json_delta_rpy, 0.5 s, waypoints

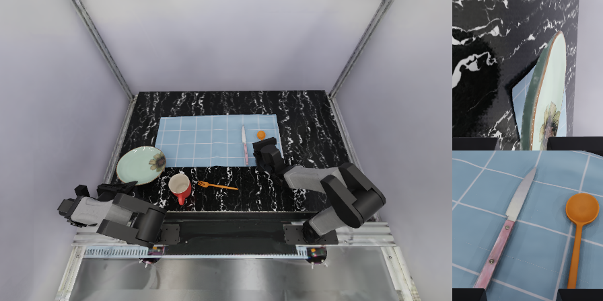R 315 -128 15, 75 27 -60, 33 -94 0, 15. L 172 379 105, 85 -15 -50, 49 -10 86, 6. Camera -116 9 853, 51 1 -86, 0 -100 -1

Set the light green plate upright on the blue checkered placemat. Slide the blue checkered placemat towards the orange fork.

{"right": {"position": {"x": -53.8, "y": -60.8, "z": -24.1}, "rotation": {"roll": -4.2, "pitch": 4.8, "yaw": -0.9}}, "left": {"position": {"x": 0.3, "y": 0.6, "z": 0.1}, "rotation": {"roll": -0.1, "pitch": 0.0, "yaw": 0.2}, "grip": 0.00}}
